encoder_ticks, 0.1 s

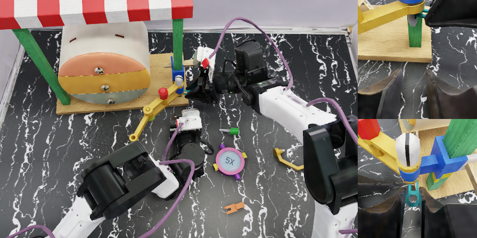R joints 20 120 83 3 -56 -32, 448 -7 114, 15 93 -33, 99 -14 5, 20. L joints -52 137 61 75 -62 -1, 408 12 41, 98 18 0, 18 -98 1, 33. Camera -7 10 853, 44 1 -90, 3 -100 0
2273,3418,2987,2077,1415,1685,20,1451,3605,2740,2901,1345,2038,33

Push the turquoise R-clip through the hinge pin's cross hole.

2273,3418,2988,2078,1416,1687,0,1451,3605,2740,2901,1345,2038,33
